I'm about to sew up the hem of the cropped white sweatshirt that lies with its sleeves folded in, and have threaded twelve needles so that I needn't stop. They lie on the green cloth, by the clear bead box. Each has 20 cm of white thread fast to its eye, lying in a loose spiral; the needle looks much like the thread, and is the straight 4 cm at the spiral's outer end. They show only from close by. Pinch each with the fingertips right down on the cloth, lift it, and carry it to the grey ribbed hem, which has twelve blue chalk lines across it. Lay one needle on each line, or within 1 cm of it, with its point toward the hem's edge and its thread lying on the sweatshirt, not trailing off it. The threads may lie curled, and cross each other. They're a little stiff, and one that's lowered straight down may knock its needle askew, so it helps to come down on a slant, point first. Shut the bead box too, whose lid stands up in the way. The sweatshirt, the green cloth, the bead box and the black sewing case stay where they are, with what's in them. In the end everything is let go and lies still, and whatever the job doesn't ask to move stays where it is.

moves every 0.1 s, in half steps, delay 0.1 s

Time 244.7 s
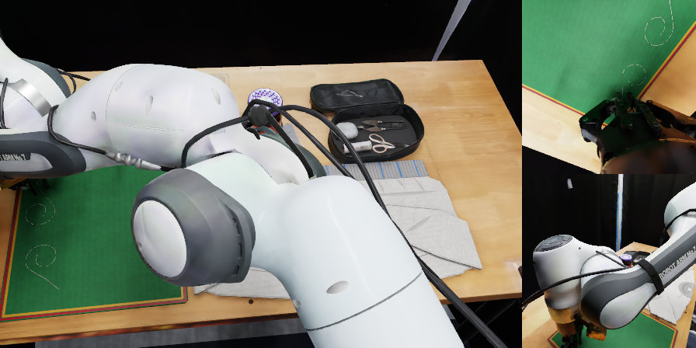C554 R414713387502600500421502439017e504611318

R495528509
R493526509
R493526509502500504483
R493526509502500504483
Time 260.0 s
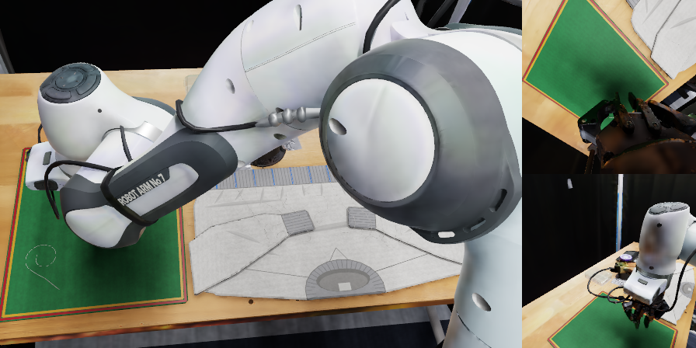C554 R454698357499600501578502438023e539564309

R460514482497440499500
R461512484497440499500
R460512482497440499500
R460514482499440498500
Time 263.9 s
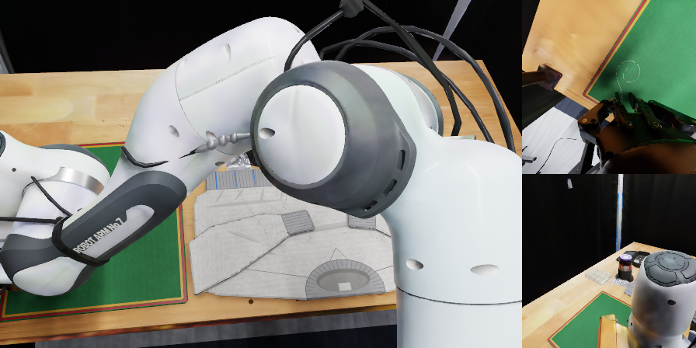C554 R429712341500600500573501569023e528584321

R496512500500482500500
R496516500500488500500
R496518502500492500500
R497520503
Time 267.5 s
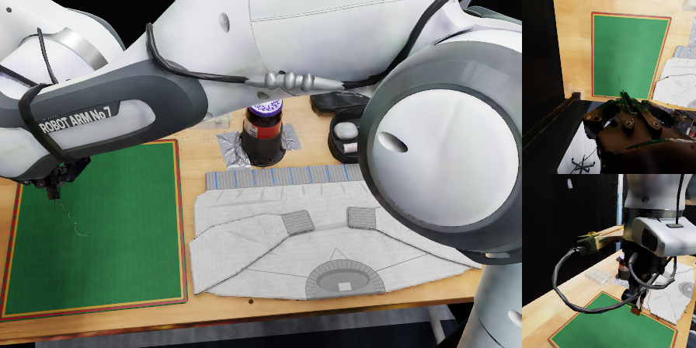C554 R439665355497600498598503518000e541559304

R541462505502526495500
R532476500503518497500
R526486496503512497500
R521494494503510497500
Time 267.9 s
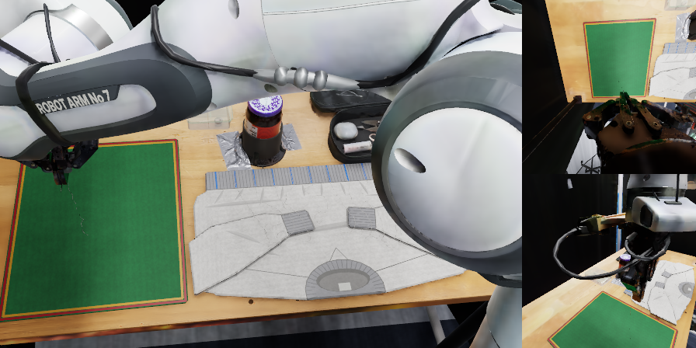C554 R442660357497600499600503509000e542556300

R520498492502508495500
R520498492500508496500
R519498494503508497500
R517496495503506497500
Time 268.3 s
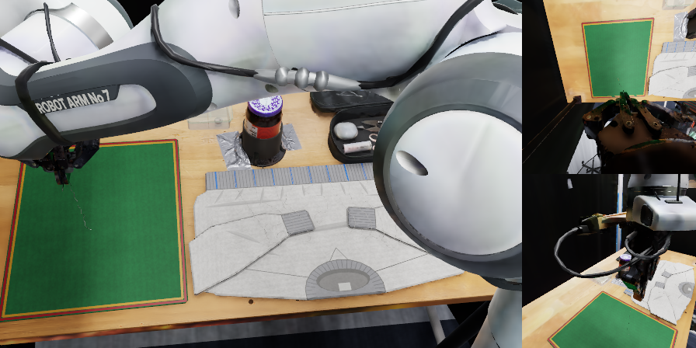C554 R443659357498600499600502508000e542556299

R514496497
R508496499
R502498499
hold
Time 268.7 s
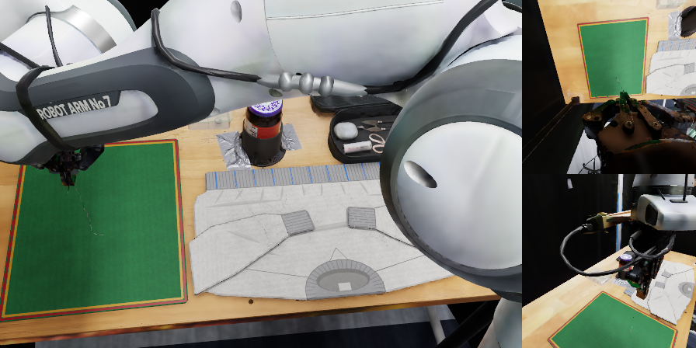C554 R445659356500600500600500505000e543554297

R496502502
R494502502
R494502502
R494502502
R494502502
R494502502
R494502502
R494502502
R494502502
R496502502
R496502502
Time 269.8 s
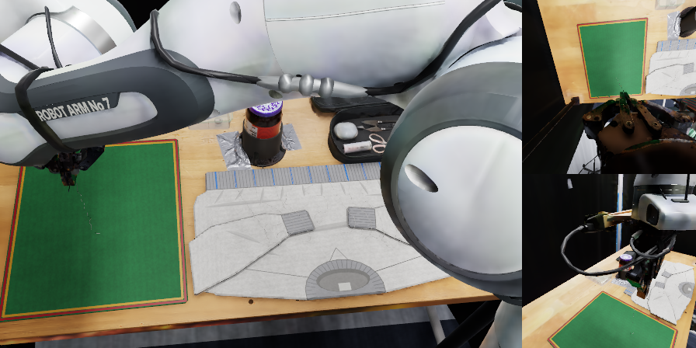C554 R445659356500600500600500505000e543554297

hold
hold
hold
hold
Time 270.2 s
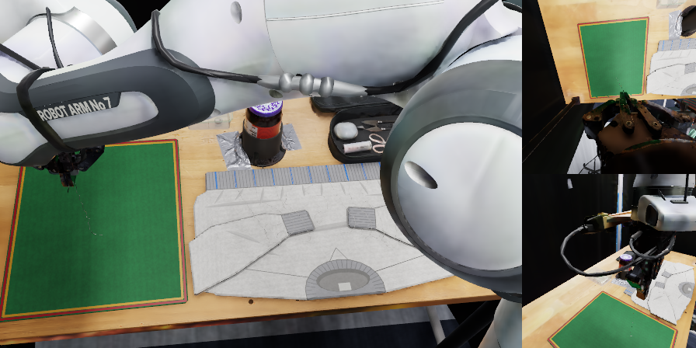C554 R445659356499600500600501505000e543554297

hold
R509498507500514500499
R522498511500528500500
R534500514500542500500
R544498517500552500500
R550498516502556499500
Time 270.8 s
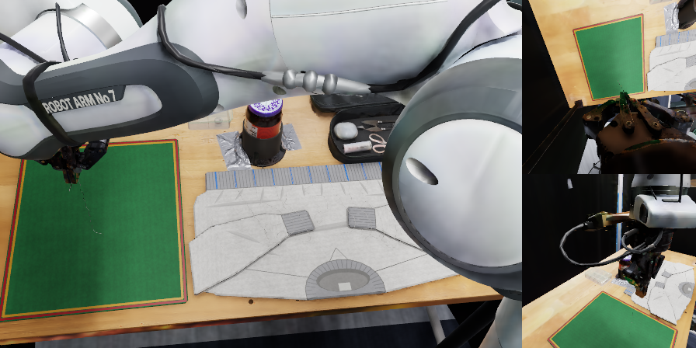C554 R446659358498600499600502492000e543554297

R555498514503558497500
R557498512504558494500
R558498511506558493500
R559498508506558493500
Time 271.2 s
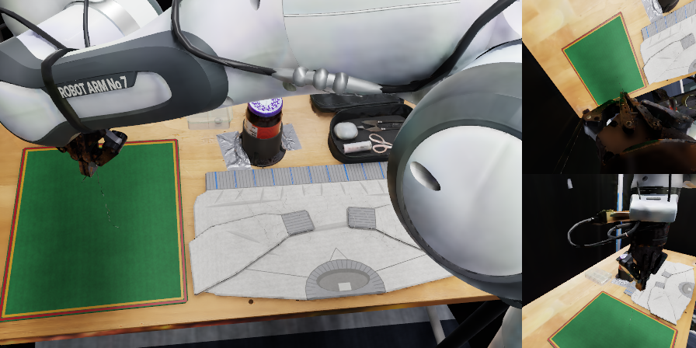C554 R452659361497600497594502465000e544553295

R561498507507558495500
R563496507505558496500
R566496508504558494500
R566498508504558494500
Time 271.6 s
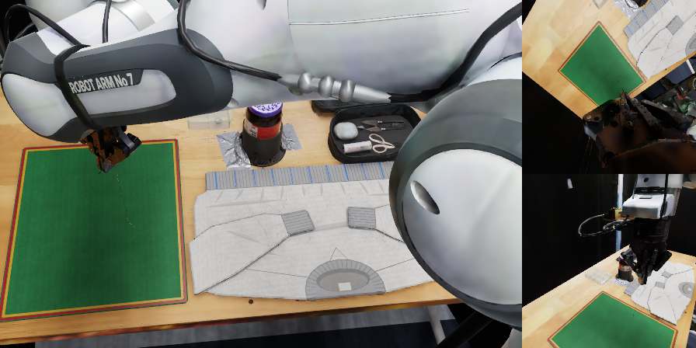C554 R458659364497600498580501440000e544551291

R565498506506560493500
R566498503506560493500
R567498501504558494500
R569498500504558494500
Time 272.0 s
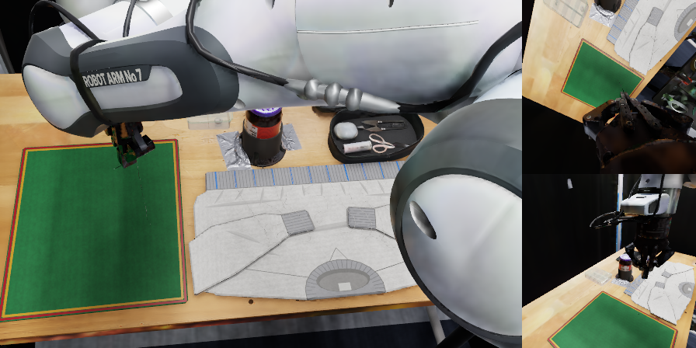C554 R465659366497600498559500419000e544549287

R571498499504558494500
R574498496504560494500
R575498493506560493500
R576498491506558493500
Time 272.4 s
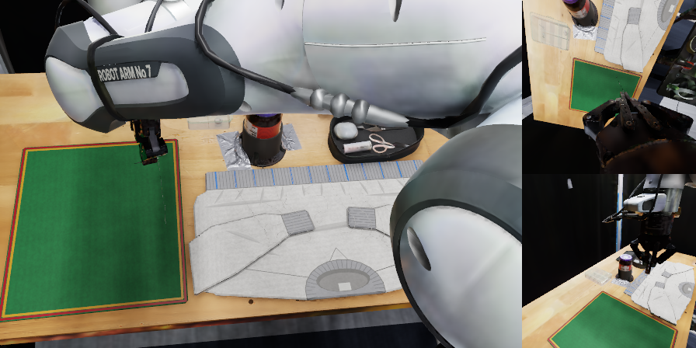C554 R473659367497600498534499406000e544547282

R580498489506558493500
R583498486504558494500
R586498482504560494500
R590498478504560494500
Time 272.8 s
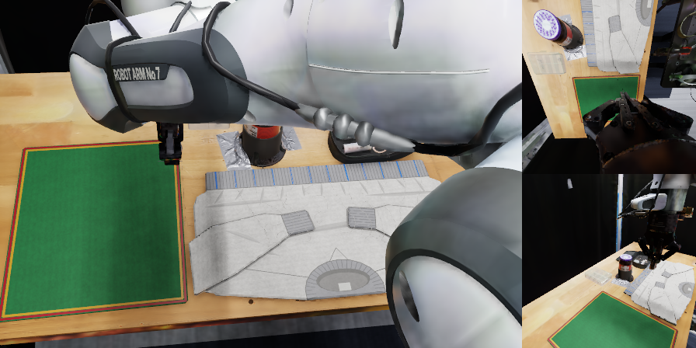C554 R481659367497600498506498400000e543545276

R593498475506558493500
R598498471505558491499
R602496465505558491500
R602498463505560491500
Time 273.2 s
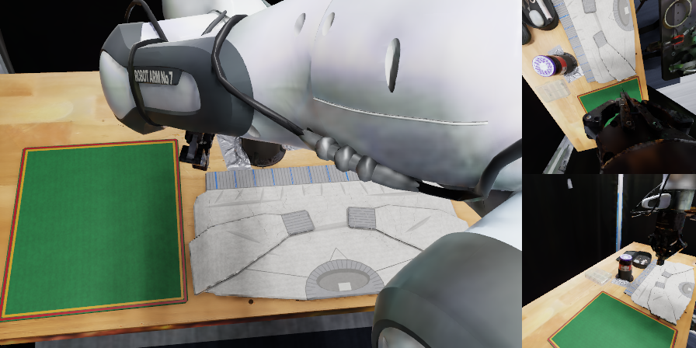C554 R492659365497600498477498403000e541544268

R600500464505560491500
R589506470504560494500
R581512476504558494500
R565522484504558494500
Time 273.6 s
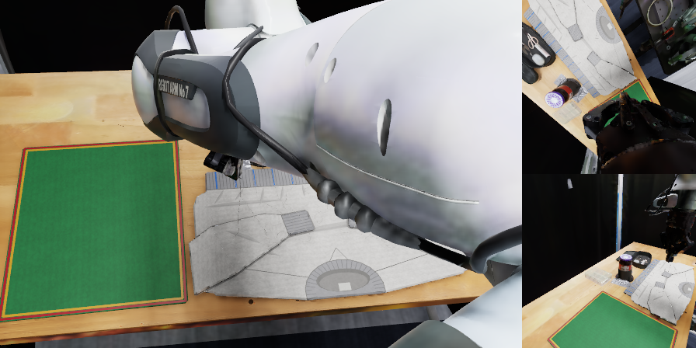C554 R504660362498600499450498413000e538543259

R553530492503558497500
R534540504503560497500
R520548511503560497500
R500560522501558497500
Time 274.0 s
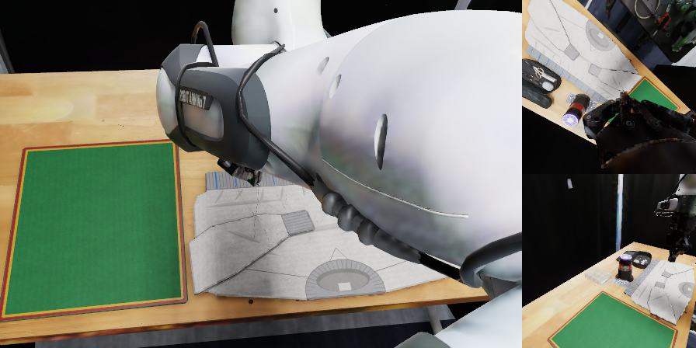C554 R510663363498600502427500432000e538543259

R487570531501556497500
R479578539500556500500
R471580544499554503499
R465580551500546504500
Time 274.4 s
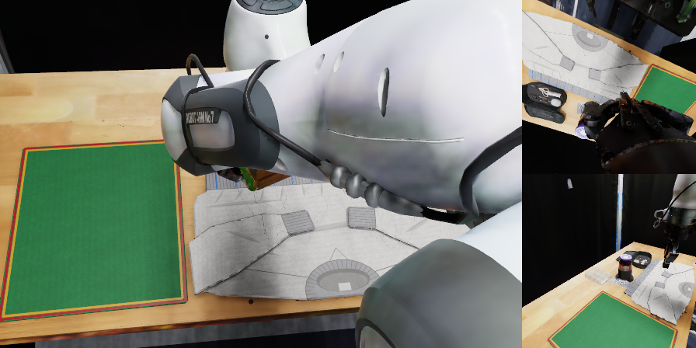C554 R509672367501600504410503456000e541544269

R458580556500540506500
R454582557499532507500
R454584556499526507500
R455586555500522504500
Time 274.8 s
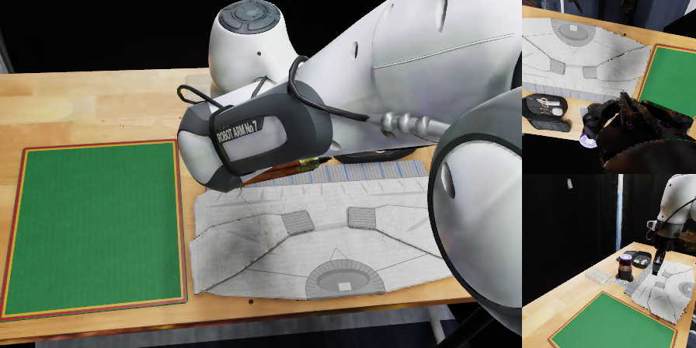C554 R505682375501600507403503474000e551548287

R455586555502520504500
R460584555501516502499
R465582557502514499500
R473578561502510499500
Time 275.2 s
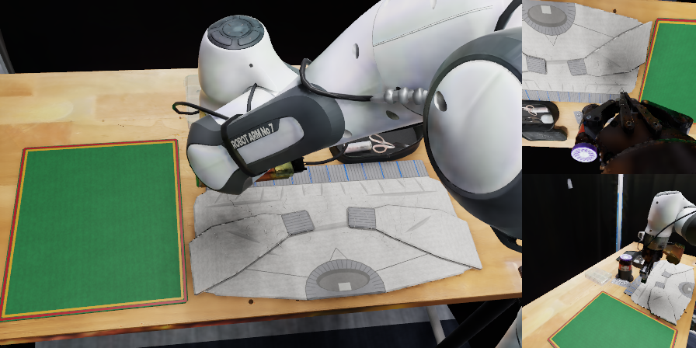C554 R499694383499600507401500484000e555557303

R480570558501506497500
R486560551
R490550545
R494542537
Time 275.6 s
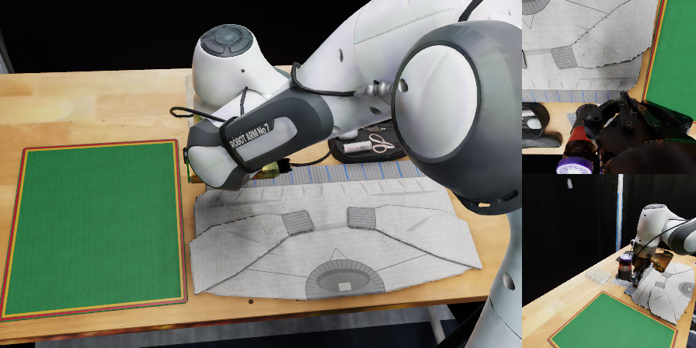C554 R496703390498600508401499487000e555565313

R495536530
R496530523
R499526518
R500524511
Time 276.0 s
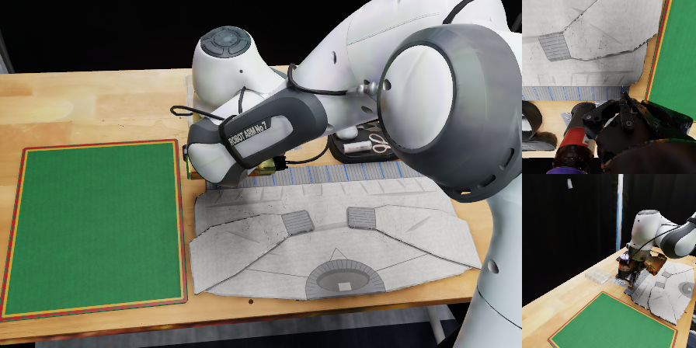C554 R495708395498600508401499487000e554570317

R503524507
R502526504
R503524503
R503518501
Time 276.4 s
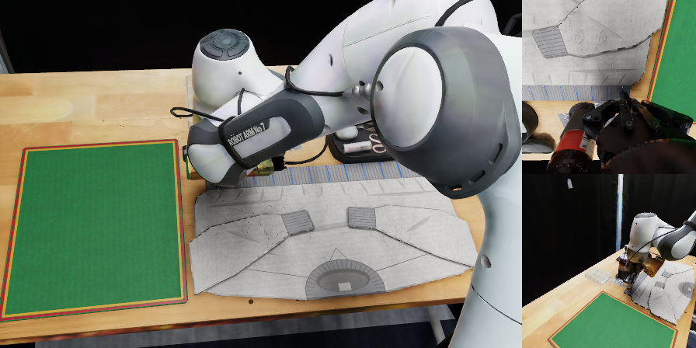C554 R495710396498600507401499487000e554573319

R503512501
R503508501
R502506499
R501506497
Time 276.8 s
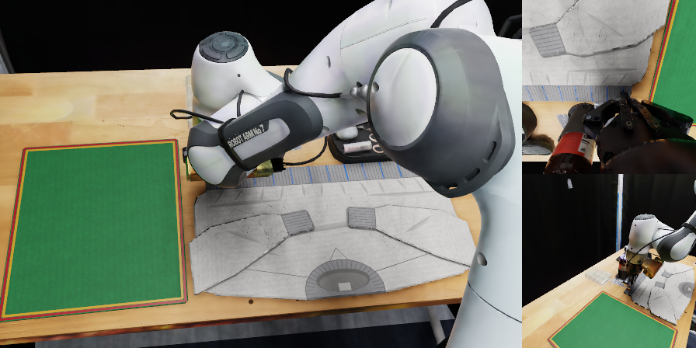C554 R495711397499600508401500487000e553574320

R501504497
hold
hold
hold
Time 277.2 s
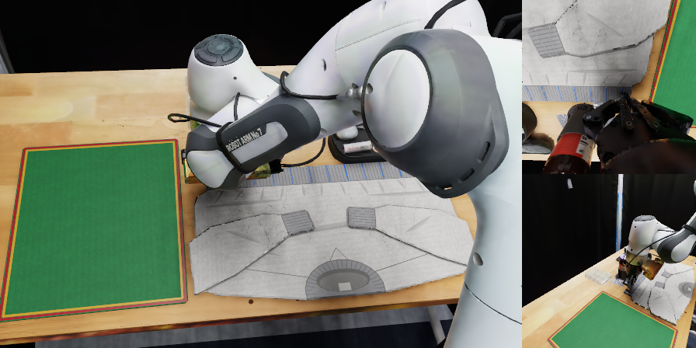C554 R495712396500600508401501487000e552574320

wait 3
R502500499500500500516
R502498499500500500516
R500498500500500500513
hold
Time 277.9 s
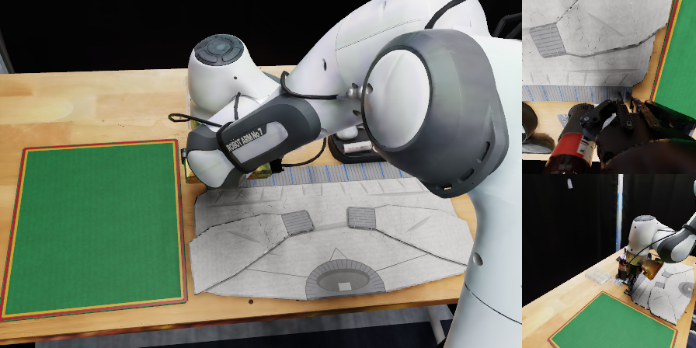C554 R495712396500600508401501487014e552574320

R501480497
R502462495
R507426491
R512394487496500502500
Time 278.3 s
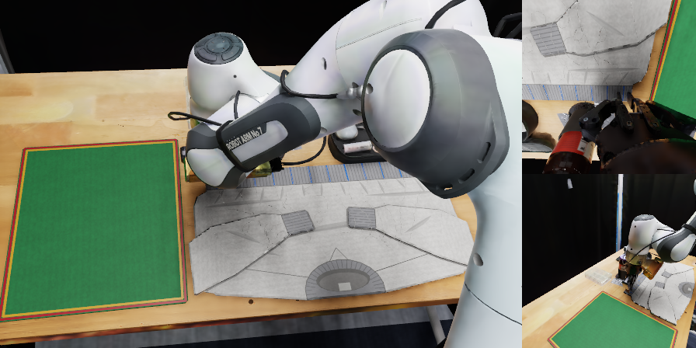C554 R495711397500600509401501487016e553573319

R521372478496500500505
R529364471496498500505
R533374465496496500507
R532386461496496500500
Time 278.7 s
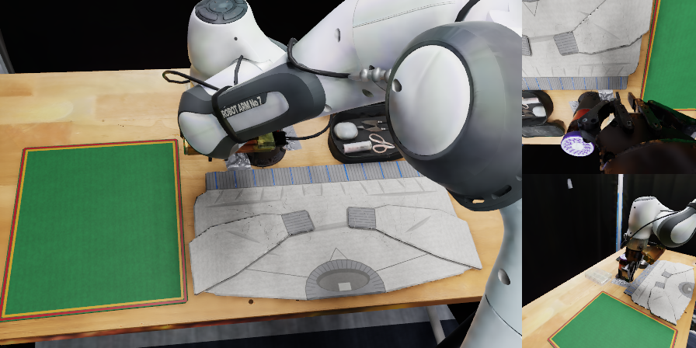C554 R496694398500600508401501489021e554565312

R530406462496496500505
R526422463496496500500
R521442468496496500505
R518454471496496500500
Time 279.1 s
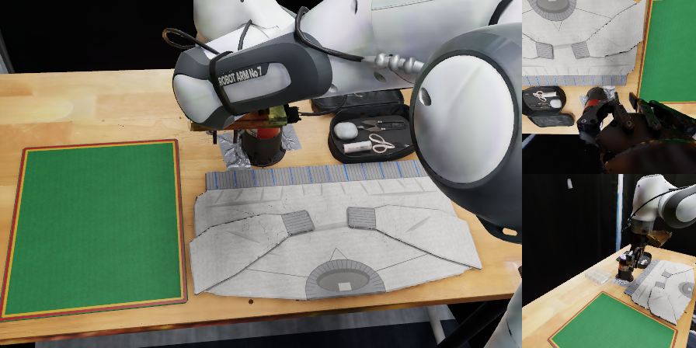C554 R499680396501600507401502489027e554558304

R514472475
R510484477
R509492479
R507494480
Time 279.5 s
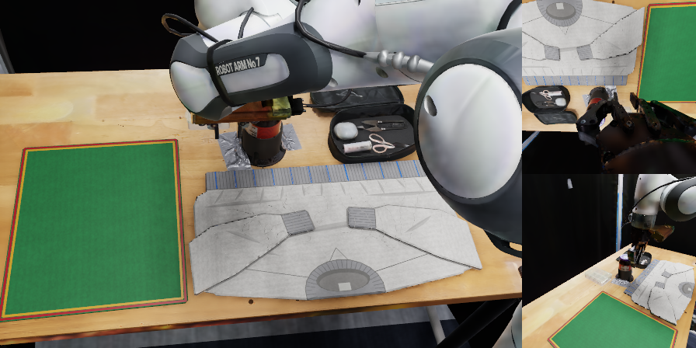C554 R500677395502600506401503489030e554556301

R508492482
R508492482
R507492484
R506494489
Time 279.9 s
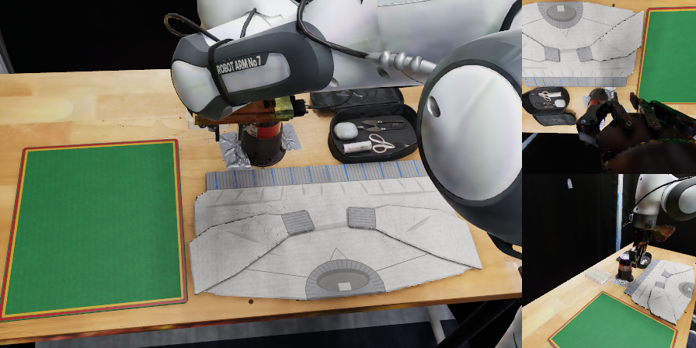C554 R501677394501600505401501488030e554555300

R502496495
hold
hold
R497502503
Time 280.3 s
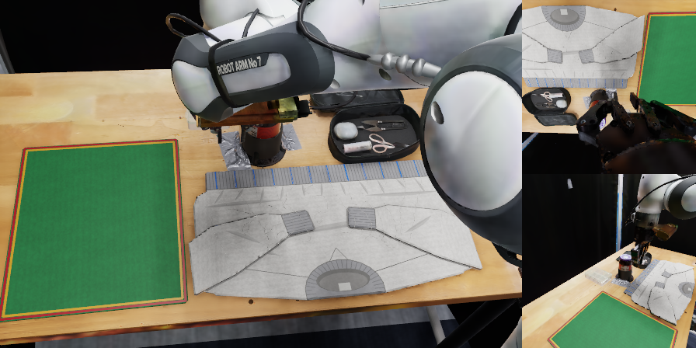C554 R501676392501600505401502487030e554554298

R497502503
R497502503
R497502503
R497502503
R497502503
R497502503
R497502503
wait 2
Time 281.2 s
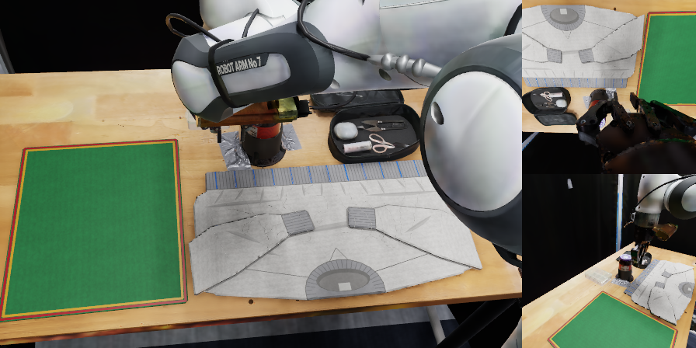C554 R501676393501600505401501487030e554554298

hold
hold
hold
hold
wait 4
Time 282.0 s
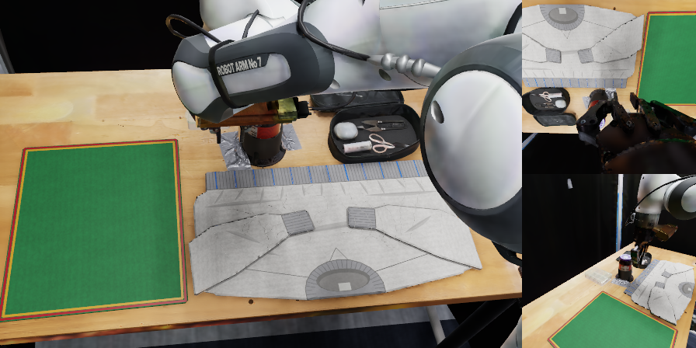C554 R501676393501600505401501487030e554554299

hold
hold
hold
hold
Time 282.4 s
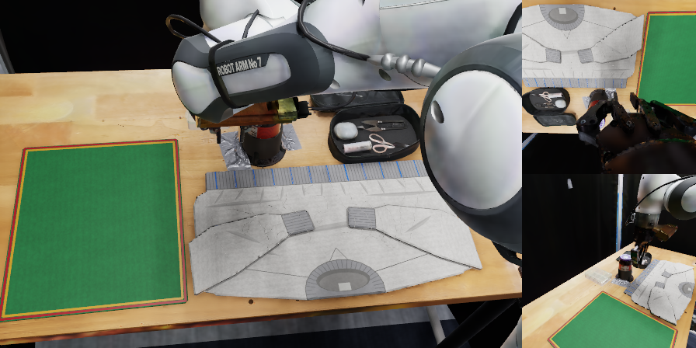C554 R501676393501600505401501487030e554554299

hold
hold
hold
hold
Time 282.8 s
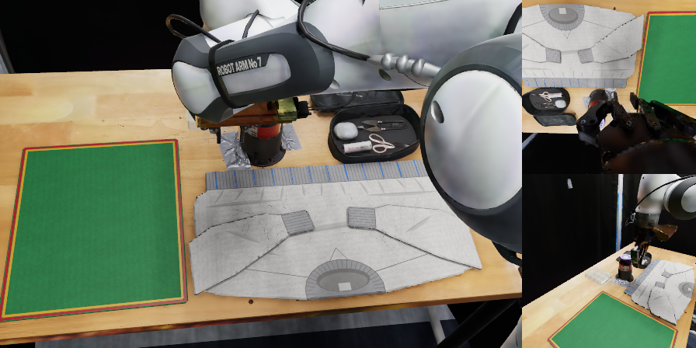C554 R501676393501600505401501487030e554554299

done
